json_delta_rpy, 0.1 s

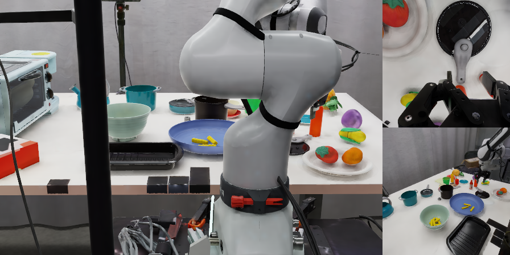R 579 -208 88, 0 1 -100, 66 75 1, 56. Camera -755 99 480, 95 1 -31, 1 -100 0

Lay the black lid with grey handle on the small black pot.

{"arm": {"grip": 0.64}}
